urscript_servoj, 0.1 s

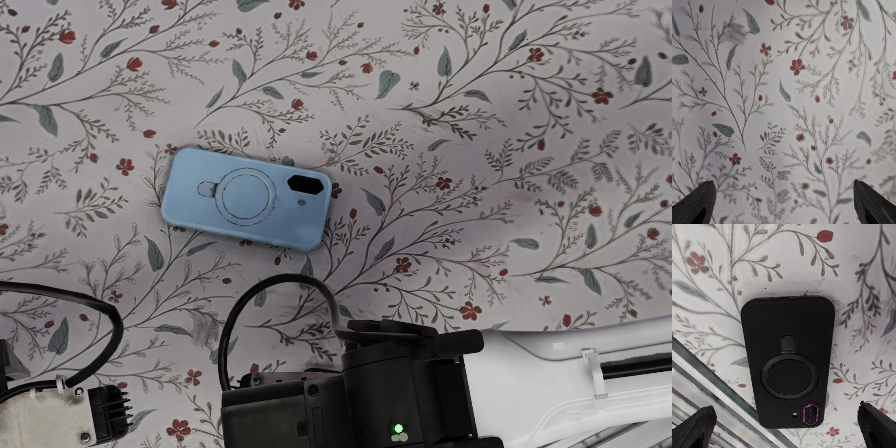R joints 74 135 123 -76 -1 19, 125 47 67, 0 2 -100, 82 -57 -1, 94. L joints -18 82 63 -68 13 81, 221 286 122, -1 -22 -97, -98 18 -3, 95. Camera 126 83 746, 23 -11 -97, -42 -91 1
servoj([1.2908, 2.3633, 2.1382, -1.3274, -0.0088, 0.3244]) # right
rq_move(1) # right
servoj([-0.3204, 1.4283, 1.0970, -1.1846, 0.2199, 1.4156]) # left
rq_move(0) # left

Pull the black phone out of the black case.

servoj([1.2864, 2.3506, 2.0768, -1.2847, -0.0114, 0.3016]) # right
servoj([-0.2664, 1.4477, 1.0558, -1.1964, 0.2582, 1.6344]) # left
